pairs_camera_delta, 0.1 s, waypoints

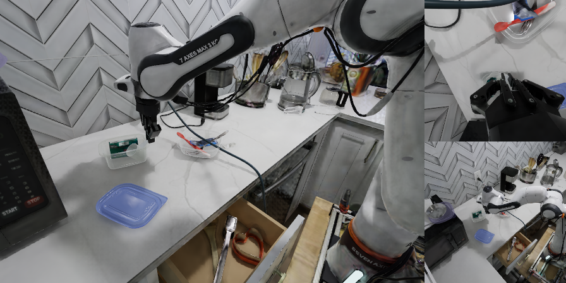R -210 -12 696, -15 76 63, 55 60 -58, 16. Camera 446, 5 -85 -52

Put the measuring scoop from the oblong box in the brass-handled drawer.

position x=+1 y=-38 z=-23 rotation rx=-0.2 ry=+0.2 rz=+0.5 grip=-16
